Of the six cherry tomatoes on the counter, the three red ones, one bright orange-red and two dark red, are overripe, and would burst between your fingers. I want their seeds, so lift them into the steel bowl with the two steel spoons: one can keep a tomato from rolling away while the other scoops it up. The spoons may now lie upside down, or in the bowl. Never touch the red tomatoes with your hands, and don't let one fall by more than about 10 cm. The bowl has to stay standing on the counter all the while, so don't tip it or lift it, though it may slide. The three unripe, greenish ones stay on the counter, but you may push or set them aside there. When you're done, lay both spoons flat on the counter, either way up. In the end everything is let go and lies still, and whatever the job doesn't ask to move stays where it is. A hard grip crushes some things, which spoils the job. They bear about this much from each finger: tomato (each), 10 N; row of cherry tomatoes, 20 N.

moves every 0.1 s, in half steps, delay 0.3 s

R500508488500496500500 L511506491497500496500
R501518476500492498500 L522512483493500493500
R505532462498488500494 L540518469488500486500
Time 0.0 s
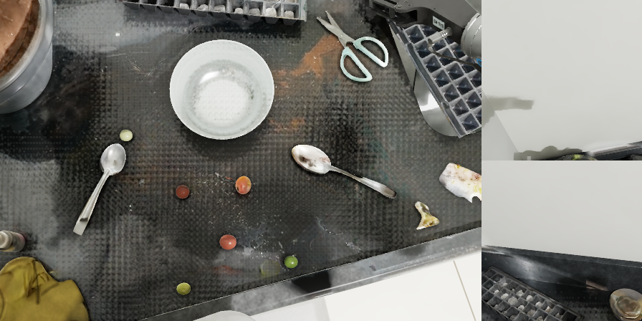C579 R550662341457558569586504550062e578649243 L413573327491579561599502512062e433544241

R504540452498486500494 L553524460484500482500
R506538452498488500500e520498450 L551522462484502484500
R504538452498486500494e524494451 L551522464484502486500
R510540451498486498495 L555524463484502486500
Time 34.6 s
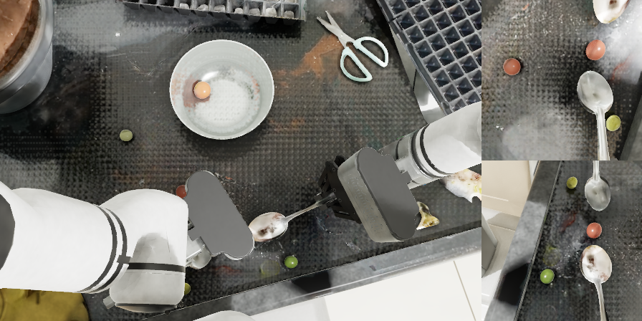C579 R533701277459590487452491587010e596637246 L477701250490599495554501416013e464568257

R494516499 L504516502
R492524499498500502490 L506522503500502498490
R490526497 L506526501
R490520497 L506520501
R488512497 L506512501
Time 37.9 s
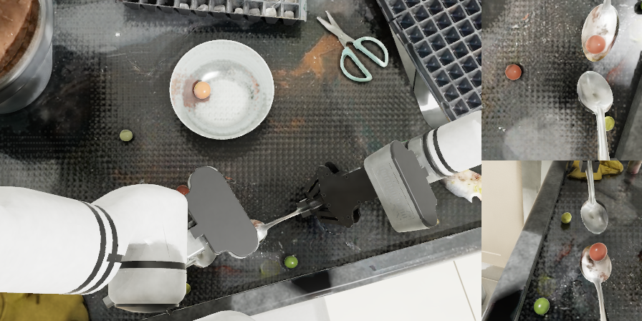C579 R527706275435573478455488589010e594640243 L479696250491599495554501416013e461565256

R499472542500518498490 L480502518
R499464556501524496490 L475502525
R498470546502518498490 L477500521
R498474548504520499490 L479500522
R496470560502526498490 L475502525
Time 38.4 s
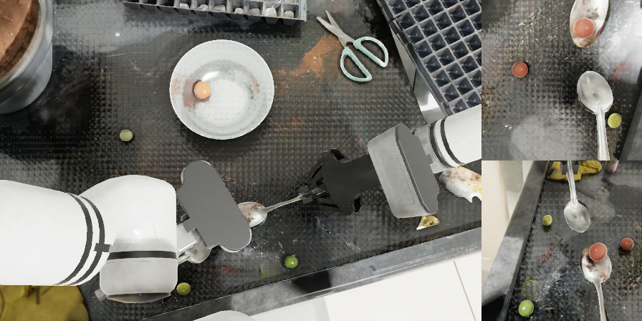C579 R527702281434573484465489593010e594640244 L476696252491599495553501415013e458565257

R497476552502520498490 L475502525
R495486556502520496490 L475500523
R493490568502526496490 L472500527
R493490558502520498490 L475502523
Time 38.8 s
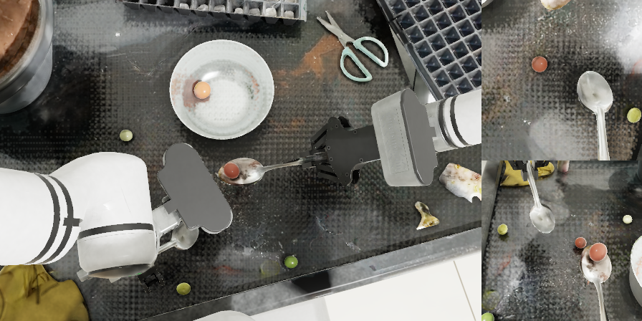C579 R526696292433574495481489597010e595639245 L472697257491599495553501415013e453566258

R488498549501518494490 L473502525
R487504557502522488490 L468502528
R487500537503512492490 L477502521
R486502516500502486490 L480502518
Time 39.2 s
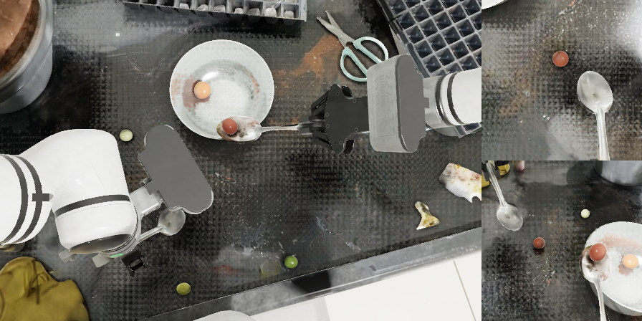C579 R526695304436576506496489599010e594638248 L467697261491599495553501415013e447567259

R485512510495502473490 L475500521
R481498510498498467490 L479500520
R483488508498496466490 L489500511
R485480508498496466490 L498500504
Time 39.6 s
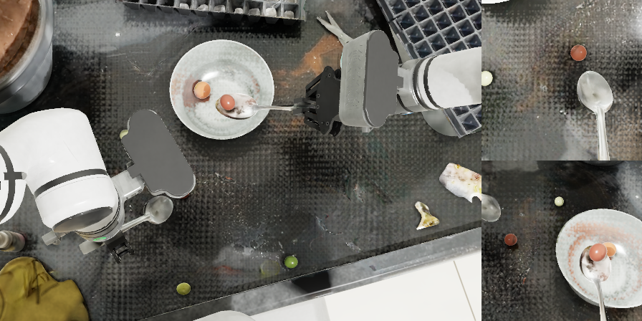C579 R523697310447584510505492600010e590637256 L461697266491599495553501415013e442568259

R485478508500496470490
R489482507501496478490
R491486505500498482490
R494490503498500484490
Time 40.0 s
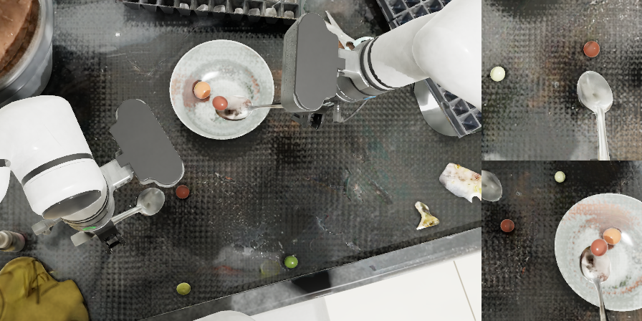C579 R521695311466594507503494600010e584633267 L460697268491599495554501416013e440569259

R488490502498498486490
R490490503498498484490
R492494501499498490490
R492494501499500492490
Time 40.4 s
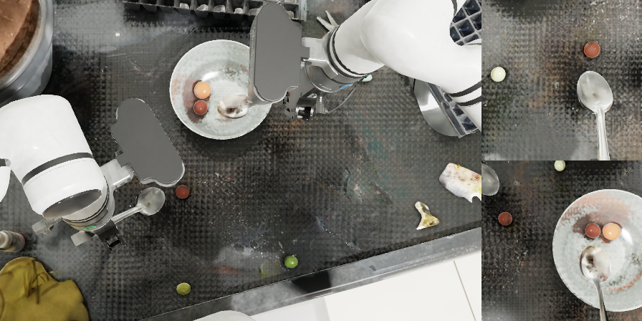C579 R520692311479598505501495600010e576629276 L460697268491599495554501416013e440569259

R496496499498500488490
R492496501499498494490
R494498501
hold
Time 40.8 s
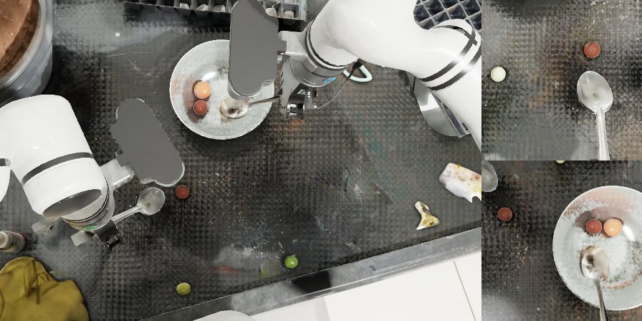C579 R519691312488599504501496600010e571626280 L460697268491599495554501416013e440569259

hold
hold
R501490496501496504490 L500508502504502502490
R501478492501492508490 L499516504508502503490
